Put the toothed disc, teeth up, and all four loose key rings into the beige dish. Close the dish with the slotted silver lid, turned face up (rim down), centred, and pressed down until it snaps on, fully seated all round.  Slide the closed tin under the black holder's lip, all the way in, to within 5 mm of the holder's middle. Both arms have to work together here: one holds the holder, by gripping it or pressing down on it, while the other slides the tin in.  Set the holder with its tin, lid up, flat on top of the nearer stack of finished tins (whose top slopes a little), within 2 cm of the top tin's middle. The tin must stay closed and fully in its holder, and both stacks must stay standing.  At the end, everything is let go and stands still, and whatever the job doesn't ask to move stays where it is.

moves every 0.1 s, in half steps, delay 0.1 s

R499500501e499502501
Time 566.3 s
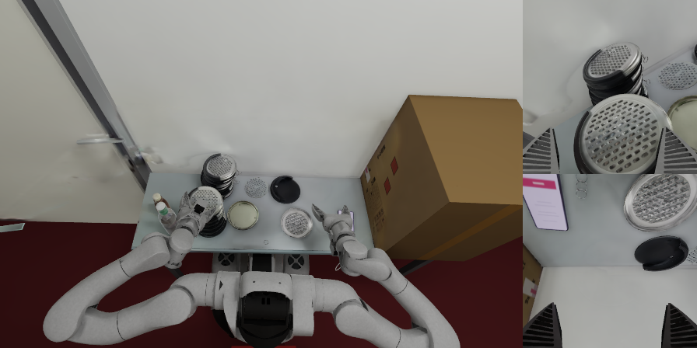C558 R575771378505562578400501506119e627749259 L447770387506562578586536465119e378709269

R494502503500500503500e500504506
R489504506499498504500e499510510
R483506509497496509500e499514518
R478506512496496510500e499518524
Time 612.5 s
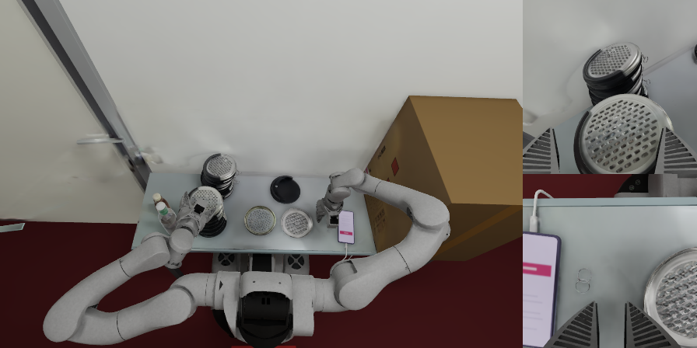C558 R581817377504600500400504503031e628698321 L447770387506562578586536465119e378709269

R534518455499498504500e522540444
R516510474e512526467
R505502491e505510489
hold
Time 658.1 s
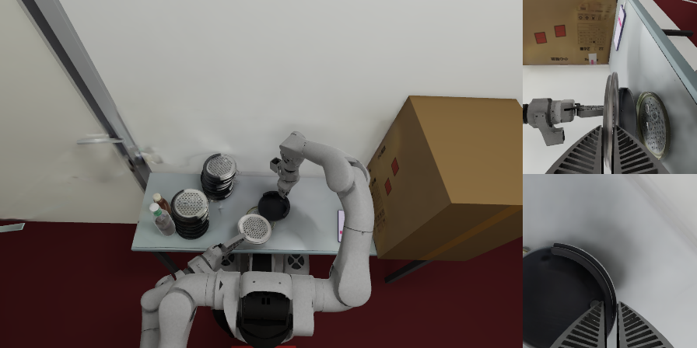C558 R537811412497600499572503569012e576684358 L493793355575519563486598486010e421753224

R531496508
R530496509
R531496510
R531498508
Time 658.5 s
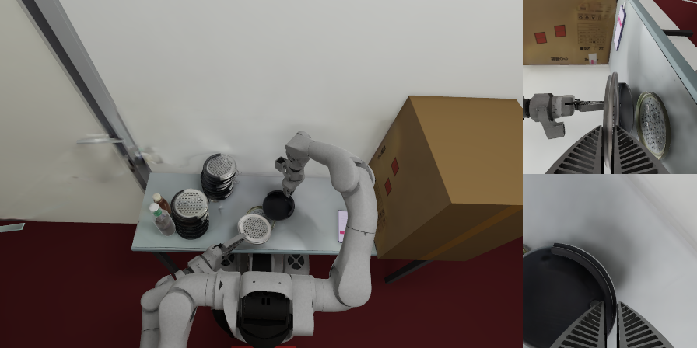C558 R543811413497600499572503569012e580684357 L493793355575519563486598486010e421753224

R524498506
R523500508
R527502509
R533502509
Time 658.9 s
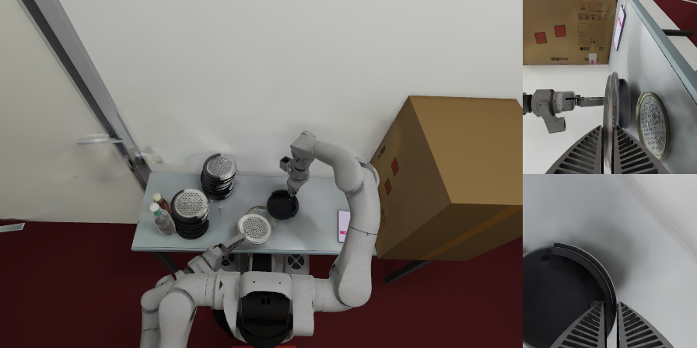C558 R548811414497600499572503569012e583684356 L493793355575519563486598486010e421753224

R531504508
R530504509
R529504508
R527504506
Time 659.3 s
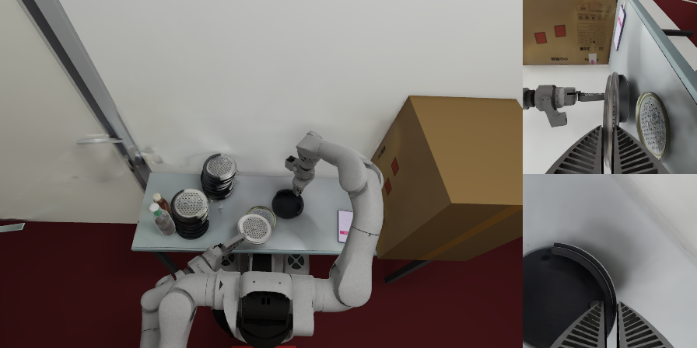C558 R554812415497600499572502569012e586685355 L493793355575519563486598486010e421753224

R527508506
R526512505
R524512504
R521512504
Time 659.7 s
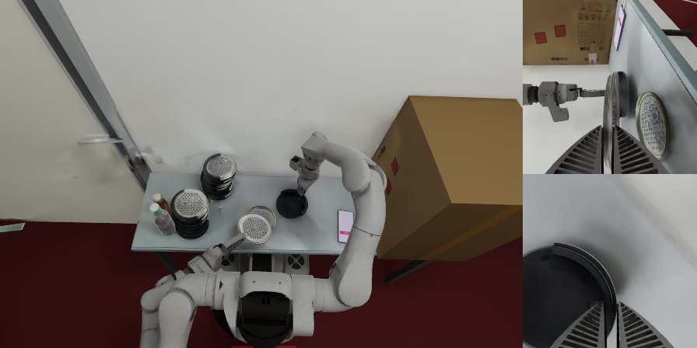C558 R559814416497600499572502569012e588685355 L493793355575519563486598486010e421753224

R520510502
R514508502
R507510501
R503514500
